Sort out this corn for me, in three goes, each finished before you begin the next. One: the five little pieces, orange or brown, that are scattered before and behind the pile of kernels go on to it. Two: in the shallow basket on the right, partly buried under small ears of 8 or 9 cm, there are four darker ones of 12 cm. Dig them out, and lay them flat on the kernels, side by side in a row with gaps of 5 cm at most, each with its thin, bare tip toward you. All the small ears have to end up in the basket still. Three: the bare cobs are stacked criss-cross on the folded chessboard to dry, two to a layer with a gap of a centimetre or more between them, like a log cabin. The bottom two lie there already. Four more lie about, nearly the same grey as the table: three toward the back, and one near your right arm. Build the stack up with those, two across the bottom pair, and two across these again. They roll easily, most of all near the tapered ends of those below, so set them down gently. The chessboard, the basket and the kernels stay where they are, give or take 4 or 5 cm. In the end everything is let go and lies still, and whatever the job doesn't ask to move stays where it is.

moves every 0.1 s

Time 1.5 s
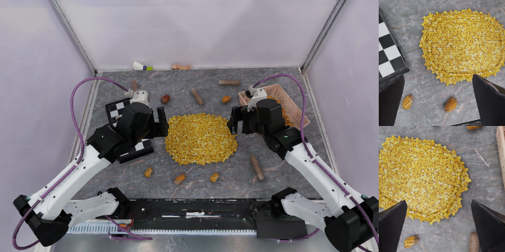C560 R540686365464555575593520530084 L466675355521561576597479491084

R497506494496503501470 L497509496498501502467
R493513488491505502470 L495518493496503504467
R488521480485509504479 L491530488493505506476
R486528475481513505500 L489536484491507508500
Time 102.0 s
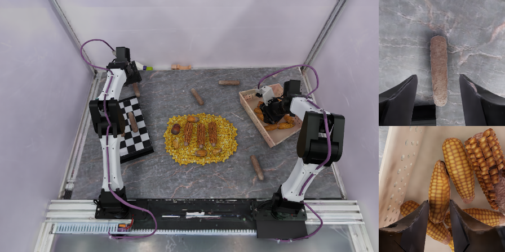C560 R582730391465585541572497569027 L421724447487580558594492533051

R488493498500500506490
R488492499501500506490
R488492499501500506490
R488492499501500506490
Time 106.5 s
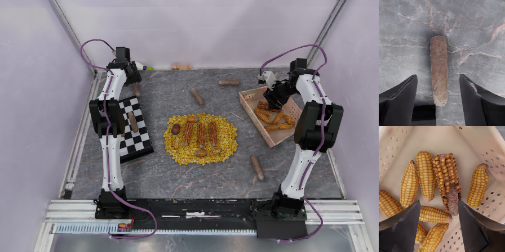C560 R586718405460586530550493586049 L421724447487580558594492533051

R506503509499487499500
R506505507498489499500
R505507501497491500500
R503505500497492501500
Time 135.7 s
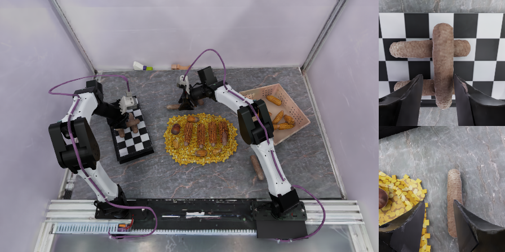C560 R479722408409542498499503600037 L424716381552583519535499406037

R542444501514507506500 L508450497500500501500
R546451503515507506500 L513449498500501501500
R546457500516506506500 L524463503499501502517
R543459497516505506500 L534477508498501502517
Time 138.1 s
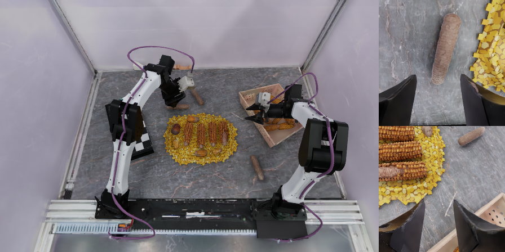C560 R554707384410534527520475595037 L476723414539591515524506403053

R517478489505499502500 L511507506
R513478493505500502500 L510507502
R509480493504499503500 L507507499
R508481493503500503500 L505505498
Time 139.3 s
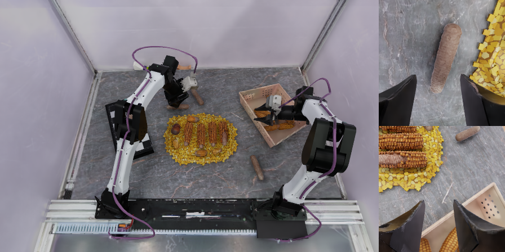C560 R562704382410533528518469593037 L479726414538591514526504404053

R501489497500501503500 L501498503
R501489498500501503500 L501498503
R501490499 L500498502
R501491500
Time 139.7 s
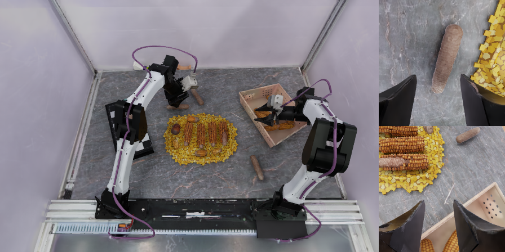C560 R562703381409531528520472594037 L479725415538591515526505404053

R500493501
R500494501
R500496501
R500498501
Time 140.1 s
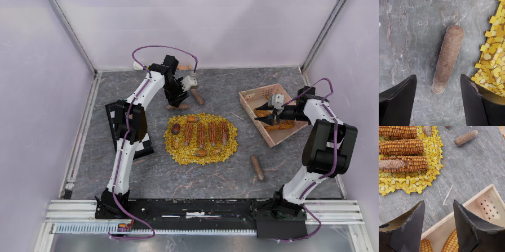C560 R562701381409530529520471593037 L479725415538591515526505404053

hold
hold
hold
L500504496501508503500
L501508492502515507500
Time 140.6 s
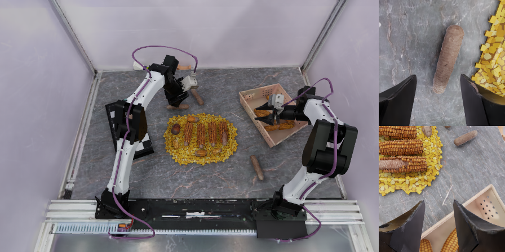C560 R562701381409530529520470593037 L479725415538591515524506403053

L501514491503521509500
L501521489502524511500
L499525490499519509500
L496526492497513507500
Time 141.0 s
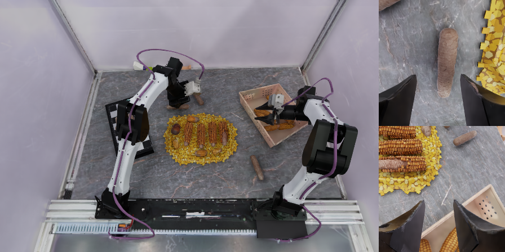C560 R562701381409530529520469593037 L481728415535593514506512401053

L494529492494507506500
L494528491494504505500
L494523492494503504500
L495518494495502503500
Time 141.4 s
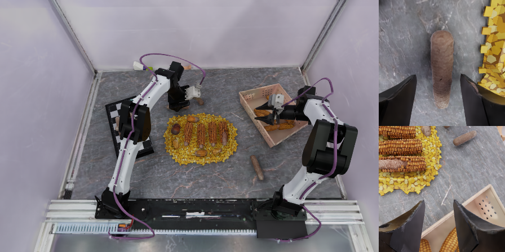C560 R562701381409530529520469593037 L480734414532594510502510400053

L496518494495502503500
L496520494495502503500
L497515494496502502500
L496514494496501502500
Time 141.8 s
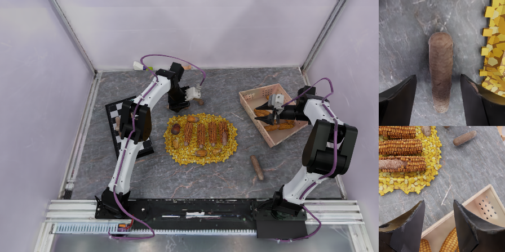C560 R562701381409530529520469593037 L480735414532594508501508400053

L496514494496501502500
L497514494496501502500
L497514494496501502460
L497515494496502502460
L496514494496501502467
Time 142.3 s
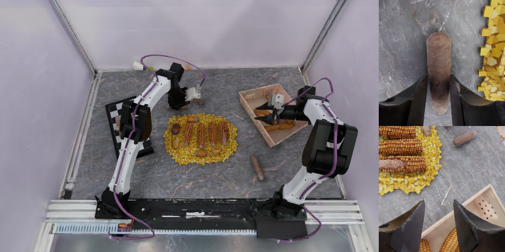C560 R562701381409530529520469593037 L480736413532595508501508400025

L497513495497501502485
L498513495497501502485
L498512495497501502485
L497498495499500501490
L497484495501500500490
L497470495503500499490
L497457495504500498490
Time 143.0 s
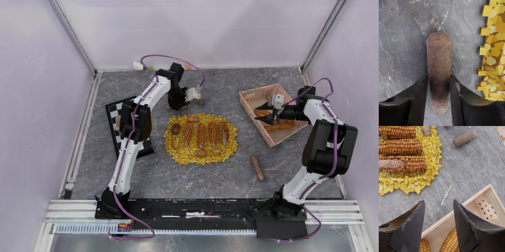C560 R562701381409530529520469593037 L480736413531595508500508400025

L494444494506498498490
L492432496508496497490
L482429493509494496490
L472433490509492496490
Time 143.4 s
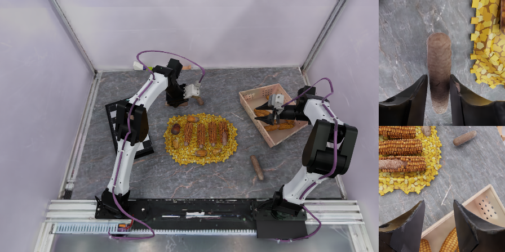C560 R562701381409530529520469593037 L478725411532594510501511401025

L461446486508490496490
L455455490508489496490
L454462493509488496490
L456464494509489496490
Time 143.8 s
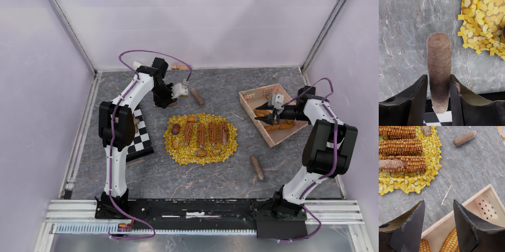C560 R562701381409530529520469593037 L465718405531594514509512401025

L458466493508490497490
L459466492508491497490
L458467492507491497490
L457469489506492498490
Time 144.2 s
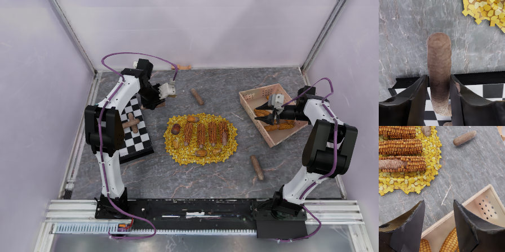C560 R562701381409530529520469593037 L452714401530594519519513403025

L457470488505492498490
L458471486503493498490
L458473483502494498490
L458475480500494498490
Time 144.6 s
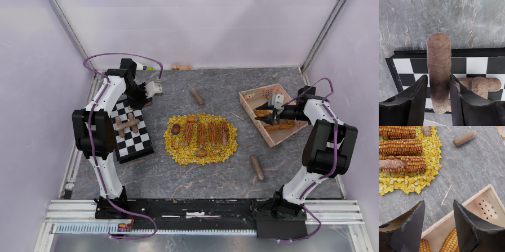C560 R562701381409530529520469593037 L439711400528593522526514405025

L459480476498494498490
L460482475496495498490
L464489476496495498490
L470493477496496497490
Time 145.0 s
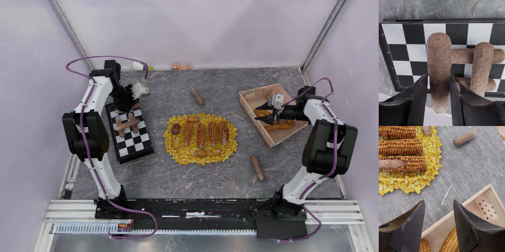C560 R562701381409530529520469593037 L425710395526595519533510406025

L481493482498498497490
L489497484498498497490
L495499488499499497490
L497502489499498497490
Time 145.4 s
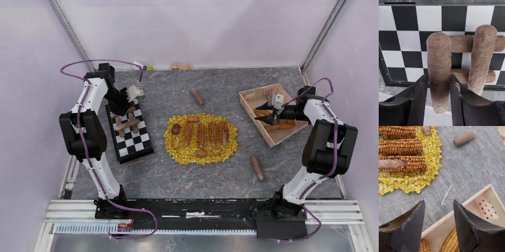C560 R562701381409530529520469593037 L421713392526595516534506406025

L497499492500498497490
L497499495501498497490
L498499497501498497490
L499501497501499497490
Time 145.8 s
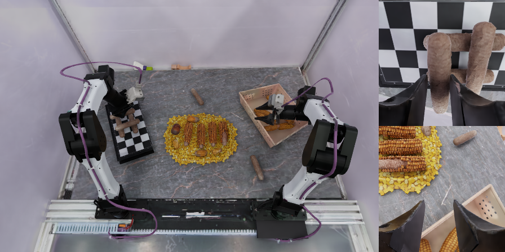C560 R562701381409530529520469593037 L420714391526595515535505406025

L500502497501499497490
L500505498500499497490
L500506498500499497490
L500504498500499497490
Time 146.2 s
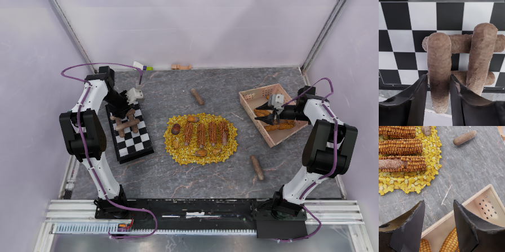C560 R562701381409530529520469593037 L420716391526596514535504406025

L500502498500499497490
L500500497501499497490
L500499498501499497490
L500498498501499497490
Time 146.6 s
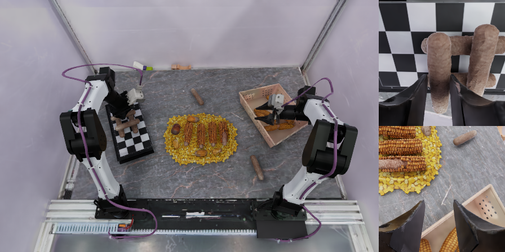C560 R562701381409530529520469593037 L420717391526595514535504406025

L499497498501498497490
L499497498
L500497498
L501496499
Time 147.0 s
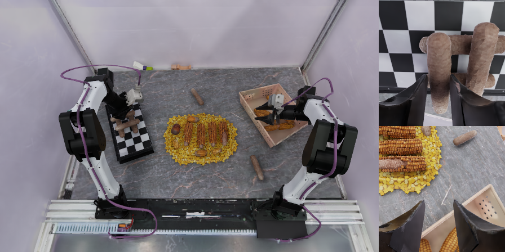C560 R562701381409530529520469593037 L420718390528595513536503407025

L501495500
L501494501
L500494501
L500494501
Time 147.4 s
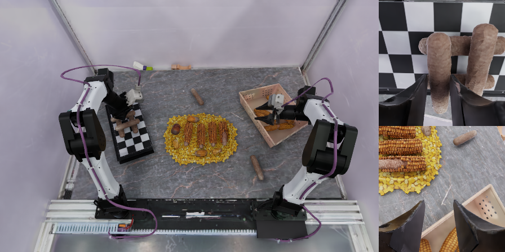C560 R562701381409530529520469593037 L420717390529595514536503407025

L500494501
L500496500
hold
hold
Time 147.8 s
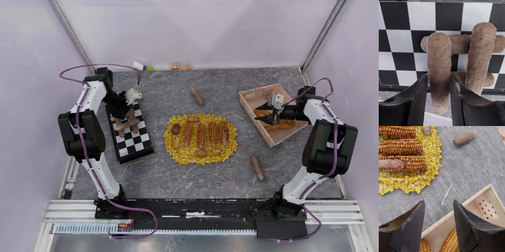C560 R562701381409530529520470593037 L420716391529595515536504407025

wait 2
L500507500497500500490
L500513500496501500490
L500517499494501500490
L500521499493501500490
L500520500494501500490
L500516500495501500490
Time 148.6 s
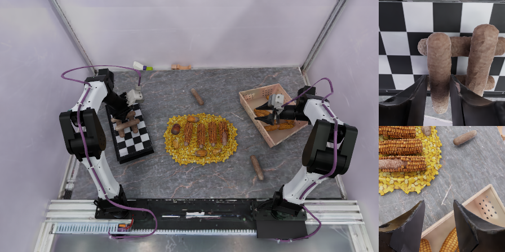C560 R562701381409530529520470593037 L420719390529595512536501407025

L500511501496501500490
L500509501497501500490
L500509501497501500514
L500509501497501500513
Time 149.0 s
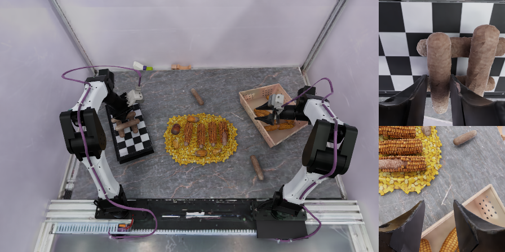C560 R562701381409530529520470593037 L420720390529595512536500407031

L500508501497501500512
L500505501
hold
hold
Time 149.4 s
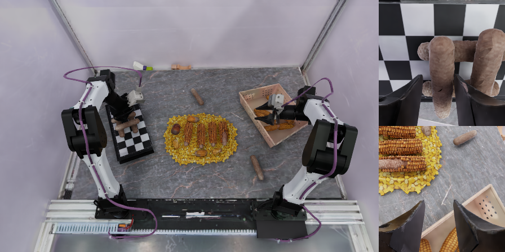C560 R562701381409530529520470593037 L420722391529595510536499407037

hold
L500487499
L500475499
L500462499
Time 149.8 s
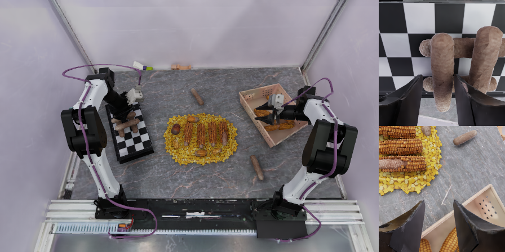C560 R562701381409530529520470593037 L420719391529595510536498407037

L500456497
L506455492499498500500
L512456487498494500500
L525466481497491499509
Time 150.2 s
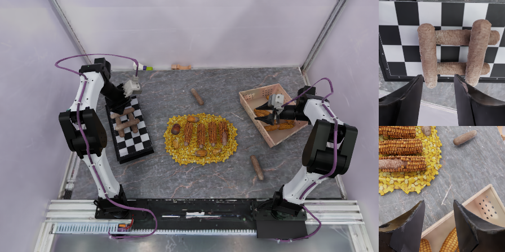C560 R562701381409530529520470593037 L420708393529595512537500407037

L535472477497488499509
L542479476499486499507
L543486475499484499500
L541496476499482499500
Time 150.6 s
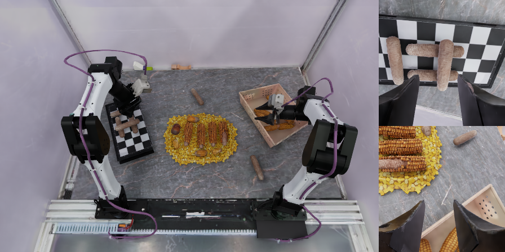C560 R562701381409530529520470593037 L434701385530595510545495411046

L540501483500482499500
L540504486501481499500
L540504488502481499500
L540503489503481498500
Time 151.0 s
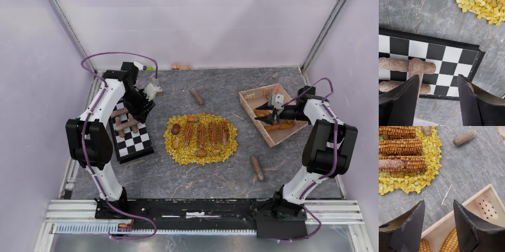C560 R562701381409530529520470593037 L447704379529595509556491418046

L540502490504481498500
L540502490504481498500
L540503490504481498500
L540503490504481497500
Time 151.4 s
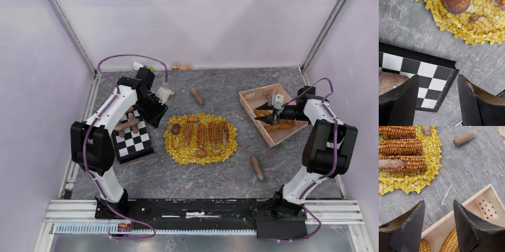C560 R562701381409530529520470593037 L460706374528595511566490425046

L540504490504480497500
L540503491504480497500
L541502491505480496500
L542502491505481496500
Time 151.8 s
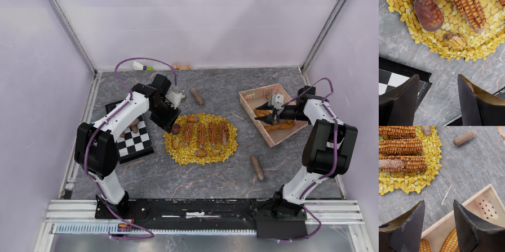C560 R562701381409530529520470593037 L472709368527595514575488435046

L541503491505481496500
L542502492505480495500
L542503492504480495500
L542504492504480495500
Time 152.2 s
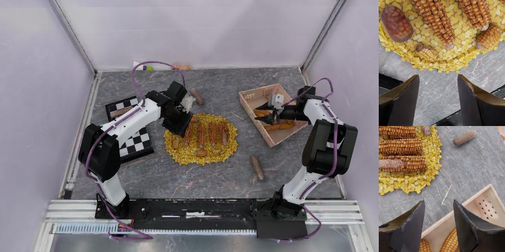C560 R562701381409530529520470593037 L485710363528594517582486444046

L542506492503480495500
L542509492503480495500
L542512492502481496500
L543514493502481496500
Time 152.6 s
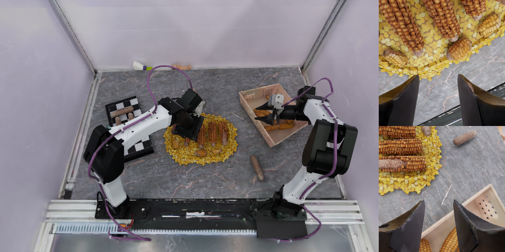C560 R562701381409530529520470593037 L498711357528594520588483455046

L544513494502481496500
L546509496503480495500
L548504498504480493500
L549501499505480492500
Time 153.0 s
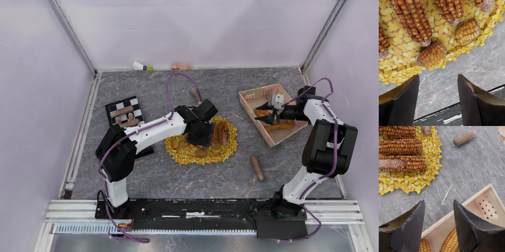C560 R562701381409530529520470593037 L509716351526594521593482467046

L549502498505481492500
L549503498505481493500
L550504497504481493500
L549504497504481493500
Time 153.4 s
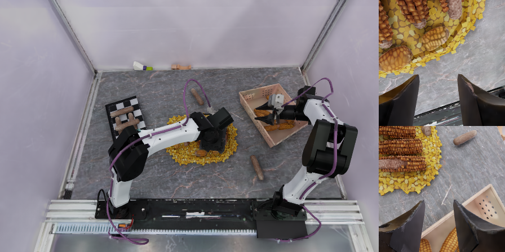C560 R562701381409530529520470593037 L523718347526594524596479479046

L549503496504481492500
L547503496504481492500
L548503495504481492500
L548503495504481493500
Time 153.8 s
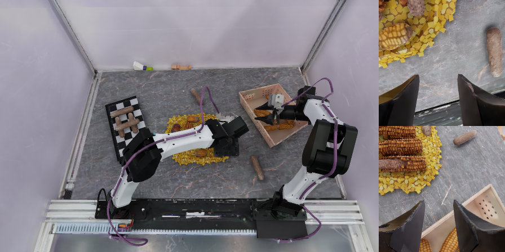C560 R562701381409530529520470593037 L534720343526593527596475490046

L547504495503481493500
L544505493503481494500
L538506493502482495500
L527504497503485496500
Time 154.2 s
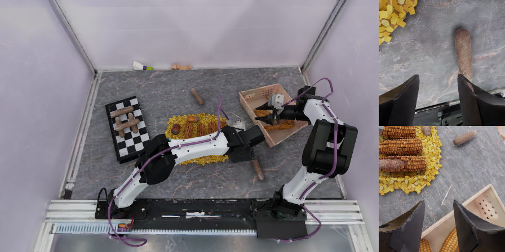C560 R562701381409530529520470593037 L550722338528591530595469504046

L522503498503486497500
L518502500503487498500
L520501501503488497500
L518502500503490498500
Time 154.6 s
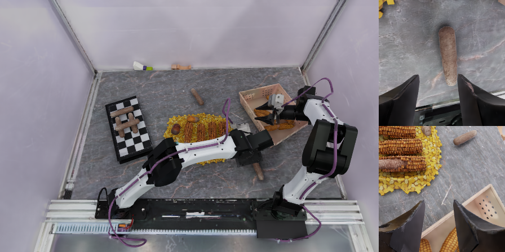C560 R562701381409530529520470593037 L557723336528590532594467512046

L511503500503492499500
L509503501503493499500
L508502502504493499500
L510501502504493499500
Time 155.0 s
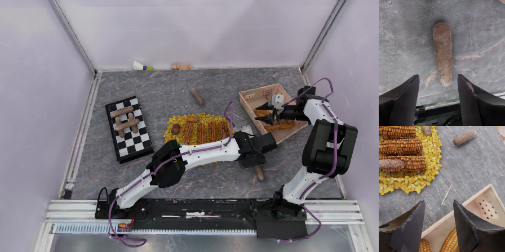C560 R562701381409530529520470593037 L559724335527591533593467516046

L511501502504494498500
L511502501504494499500
L507502501504495499500
L506501503504495499500
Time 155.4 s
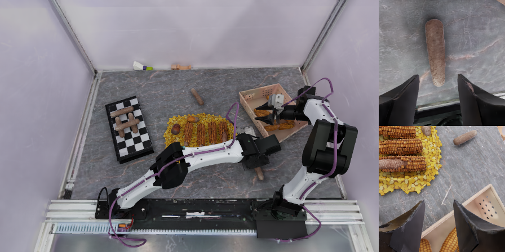C560 R562701381409530529520470593037 L562724334527590533592466518046

L502501504504496499500
L502500505504496499500
L502500505504497500500
L502500505504497500500
